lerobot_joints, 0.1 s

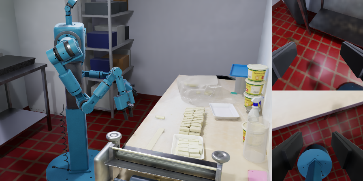R joints 115 -100 72 109 -20 -126 -130, 374 -407 81, 21 -19 -96, -68 -74 0, 46. L joints -79 -89 105 -100 18 45 -21, 519 420 -71, 72 1 -69, 0 -100 -1, 72. Torso joints 345. Base. Head 0 37. Camera 216 -2086 876, 11 93 -34, 99 -12 0
{"right_j1.pos": 114.6, "right_j2.pos": -100.1, "right_j3.pos": 71.5, "right_j4.pos": 109.4, "right_j5.pos": -20.1, "right_j6.pos": -126.3, "right_j7.pos": -129.8, "right_grip.pos": 64, "left_j1.pos": -78.8, "left_j2.pos": -88.6, "left_j3.pos": 105.2, "left_j4.pos": -100.3, "left_j5.pos": 17.6, "left_j6.pos": 45.4, "left_j7.pos": -21.4, "left_grip.pos": 100, "t1.pos": 345.0, "forward.pos": 0.0, "left.pos": 0.0, "turn_left.pos": 0.0, "pan.pos": 0.0, "tilt.pos": 37.4}

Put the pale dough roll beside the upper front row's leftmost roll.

{"right_j1.pos": 114.6, "right_j2.pos": -100.1, "right_j3.pos": 71.5, "right_j4.pos": 109.4, "right_j5.pos": -20.1, "right_j6.pos": -126.3, "right_j7.pos": -129.8, "right_grip.pos": 61, "left_j1.pos": -78.8, "left_j2.pos": -88.6, "left_j3.pos": 105.2, "left_j4.pos": -100.3, "left_j5.pos": 17.6, "left_j6.pos": 45.4, "left_j7.pos": -21.4, "left_grip.pos": 100, "t1.pos": 345.0, "forward.pos": 9.9, "left.pos": 0.9, "turn_left.pos": 1.0, "pan.pos": 0.0, "tilt.pos": 37.4}
